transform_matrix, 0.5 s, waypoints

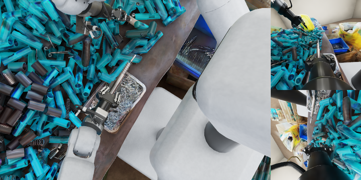R 418 -256 211, -31 -45 -83, 90 15 -42, 30. L 326 -49 114, 16 -85 -50, -98 -6 -20, 21. Camera 141 104 1095, 11 -16 -98, -84 -55 0
right matrix: -0.318 0.895 -0.312 0.418 0.878 0.153 -0.454 -0.256 -0.359 -0.418 -0.834 0.211; gripper: 0.030
left matrix: -0.141 -0.978 0.156 0.326 -0.524 -0.060 -0.849 -0.049 0.840 -0.201 -0.504 0.114; gripper: 0.021

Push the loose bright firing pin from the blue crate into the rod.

right matrix: -0.320 0.895 -0.311 0.419 0.875 0.154 -0.459 -0.256 -0.363 -0.419 -0.832 0.211
left matrix: -0.143 -0.990 0.007 0.302 -0.531 0.071 -0.844 0.022 0.835 -0.124 -0.536 0.087; gripper: 0.000
